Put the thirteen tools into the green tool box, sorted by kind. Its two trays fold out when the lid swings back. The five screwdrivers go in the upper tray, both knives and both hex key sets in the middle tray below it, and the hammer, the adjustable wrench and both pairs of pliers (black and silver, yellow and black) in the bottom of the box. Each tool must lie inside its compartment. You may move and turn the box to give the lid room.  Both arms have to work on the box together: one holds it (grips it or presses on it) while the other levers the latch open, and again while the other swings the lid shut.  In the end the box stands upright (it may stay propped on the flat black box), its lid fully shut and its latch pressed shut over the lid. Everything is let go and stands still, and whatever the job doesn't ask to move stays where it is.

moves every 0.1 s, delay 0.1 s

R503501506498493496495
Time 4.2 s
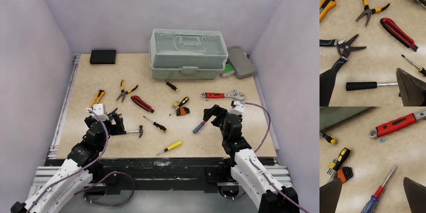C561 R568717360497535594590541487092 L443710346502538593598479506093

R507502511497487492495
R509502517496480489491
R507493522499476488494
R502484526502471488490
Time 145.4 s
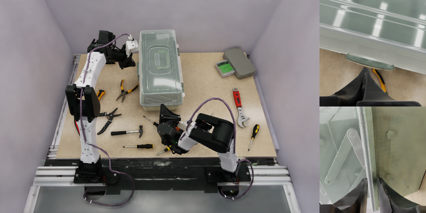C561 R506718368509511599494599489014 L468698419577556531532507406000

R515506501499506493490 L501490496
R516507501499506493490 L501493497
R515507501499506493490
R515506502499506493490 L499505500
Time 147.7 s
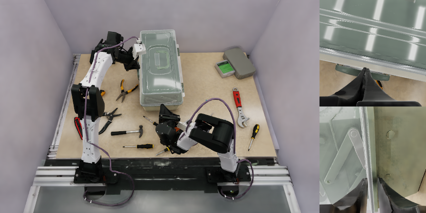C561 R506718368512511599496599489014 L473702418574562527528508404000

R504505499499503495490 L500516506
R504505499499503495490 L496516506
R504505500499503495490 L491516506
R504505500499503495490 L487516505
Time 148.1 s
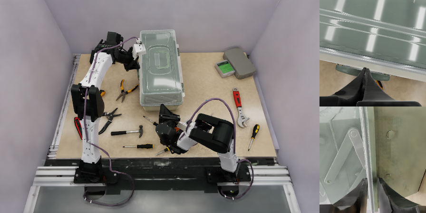C561 R506718368512511599496599489014 L473702418574561527528508404000

R504505499499503495490 L483516505
R504505499499503496490 L479518504500500500500
R504505499499503496490 L474520504500499499500
R504505499499503495490 L470523504500498498500
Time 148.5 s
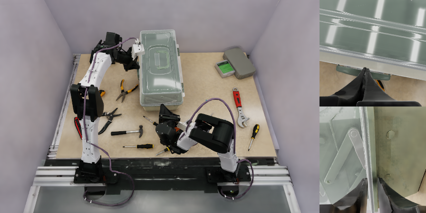C561 R506718368512511599496599489014 L473702418578557526525509404000

R504505499499503495490 L468527504499497498500
R504505500499503495490 L471531505499498497500
R504505500499503496490 L478535505499499497500
R504505499499503495490 L487534504500501495500
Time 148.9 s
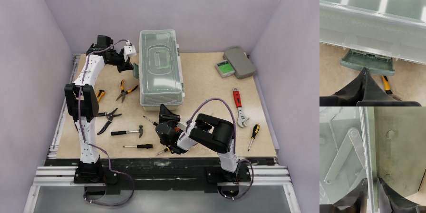C561 R506718368512511599496599489014 L462708419578555529530509405000

R504505499499503495490 L496527504501502493500
R504505499499503495490 L502518504502503493500
R504505499499503495490 L505511503502504494500
R504505500499503495490 L499501502502504492500
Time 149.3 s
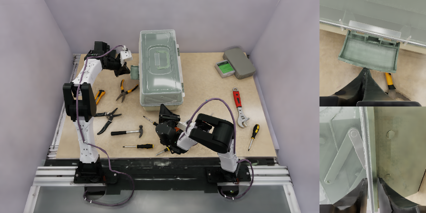C561 R506718368512511599496599489014 L459714419578555531531509405000

R504505500499503496490 L492495500502504491500
R504505499499503495490 L493489499502508485500
R504505499499503495490 L496484498503512481500
R504505500499503496490 L500481497503515478500
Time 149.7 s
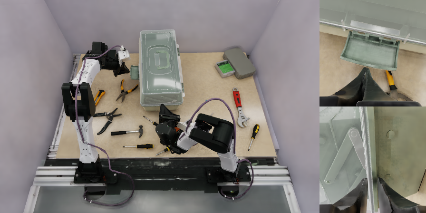C561 R506718368512511599496599489014 L457711419583548529528509404000

R504505500499503496490 L505478497503517476500
R504505499499503495490 L508481495502514481500
R504505499499503495490 L512484494501512484540
R504505500499503496490 L513489493500509488540
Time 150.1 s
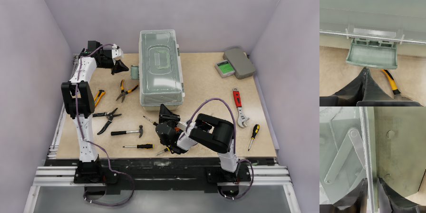C561 R506718368512511599496599489014 L458708419592534520518509402006

R504505500499503496490 L514490496500508490540
R504505499499503495490 L512492498499507491540
R504505499499503496490 L513493499499508492540
R504505499499503496490 L515495498499508492534
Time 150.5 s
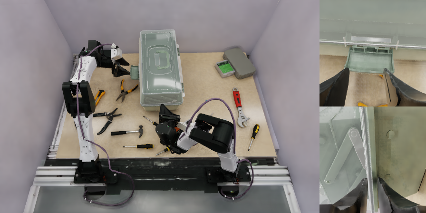C561 R506718368512511599496599489014 L460706419594530516514510401077

R504505499499503496490 L516496496498508492511
R504505500499503496490 L514497493497506493505
R504505499499503496490 L510496495497505494500
R504505499499503495490 L507495495498503494500
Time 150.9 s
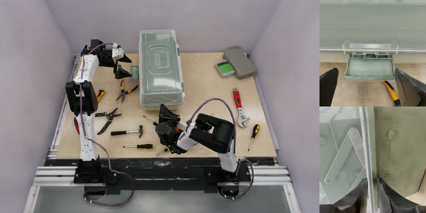C561 R506718368512511599496599489014 L462706419595528512509510401087

R504505499499503495490 L505495497498503494500
R504505499499503496490 L505497497498502494500
R504505500499503496490 L505497497498502495500
R504505500499503496490 L504498498498502496500
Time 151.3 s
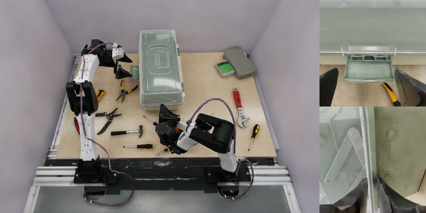C561 R506718368512511599496599489014 L463705419596526511508510401087

R504505499499503496490 L503500498498501497500
R504505500499503496490 L502501499
R504505499499503495490
R504505499499503496490
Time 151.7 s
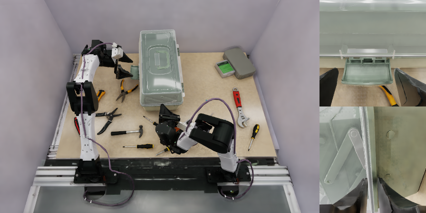C561 R506718368512511599496599489014 L464705418597523509507509401087

R504505500499503496490
R504505500499503496490
R504505500499503496490
R504505500499503496490
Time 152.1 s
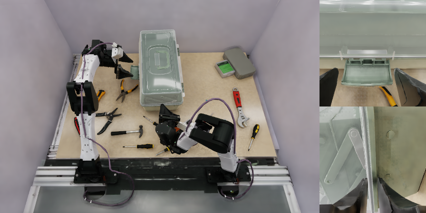C561 R506718368512511599496599489014 L464705419597523509508508401087

R504505499499503496490
R504505499499503496490
R504505499499503495490
R504505499499503496490
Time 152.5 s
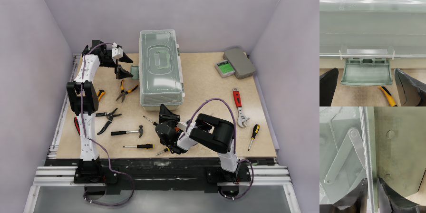C561 R506718368512511599496599489014 L464705418597523509508508401087

R504505499499503496490
R504505500499503496490
R504505500499503496490 L507498500501501500500
R503504500499503496490 L513498500502501500500
R503504500499503495490 L516497500
R503503500499503496490 L516495501503501500500
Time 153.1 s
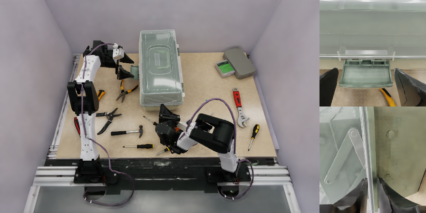C561 R506718368513511599496599489014 L467709418597523507507505400087

R502503500499503496490 L512485503505501500500
R502503500499503496490 L509479505507500500500
R502503500500502496490 L506479504506500500500
R502503500500502496490 L507480503506499500500
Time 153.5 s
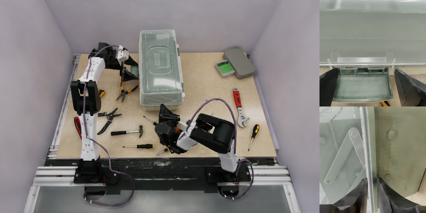C561 R506718368513512598496599489014 L471710418597522506505505400087

R502503500500502496490 L508481503506499500500
R502503500500502496490 L508482502505499500500
R502503500500502496490 L506481503506500500500
R502503500500502496490 L506482503506500501500
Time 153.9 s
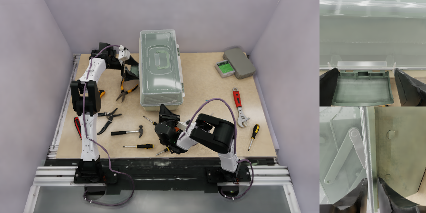C561 R506718368513511598497599489014 L471709418597522507506504400087

R502502500500502497490 L506483502506500501500
R502503500 L506483502506500501500
R502503500 L505483502506501501500
R502503500 L505483501506501501500
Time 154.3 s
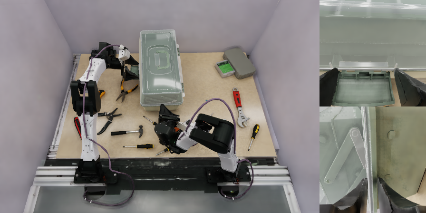C561 R506718368514511598498599489014 L472709419597522507507504400087

R502503500 L505484501506501501500
R502503500 L505484501506501501500
R502503500 L504486501505501500500
R502503500 L503490501504501499500
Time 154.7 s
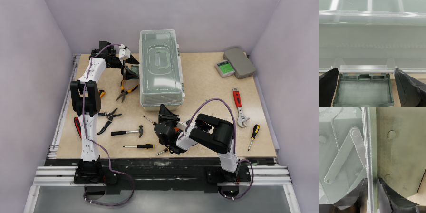C561 R506718368515511598498599489014 L473706419597523508506508401087

R501503500 L500496501
R501503500
R501503500 L499502501
R501503500 L499502501
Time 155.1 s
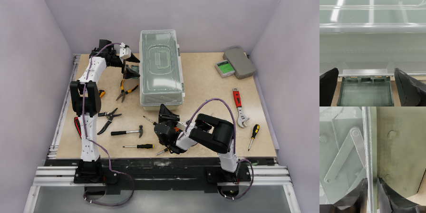C561 R506718368515511598498599489014 L473705419597523508506510401087

R501503500
R501503500 L499502501
R501503500 L499502500
R501503500 L499503500
R501503500 L499503500
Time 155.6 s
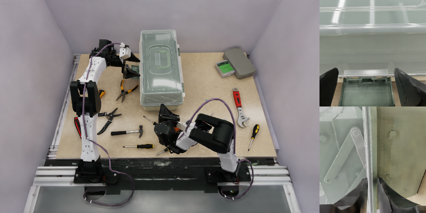C561 R506718368515511598498599490014 L473704419597522508506511401087

R501503500 L499504499
R501503500 L498504499
R501503500 L498504499
R501503500 L500505500498500500490
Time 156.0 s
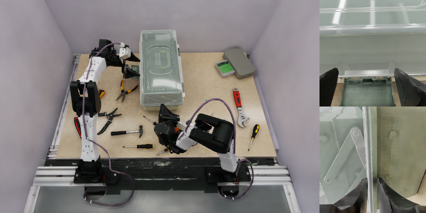C561 R506718368515511598498599490014 L473704419597522508506512401087

R501503500 L502507501498500500490
R501503500 L502507501498500500492
R501503500 L502508500497499501500
R501503500 L502508500497499501484
